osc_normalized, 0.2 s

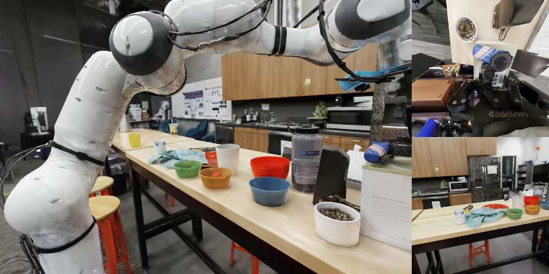R 347 -631 180, -5 -15 -99, 97 -25 -1, 58. Camera -179 -478 294, 84 52 -16, 52 -85 -6

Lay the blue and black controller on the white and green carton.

[-0.004, -0.002, -0.002, 0.000, 0.000, 0.000, 0.58]
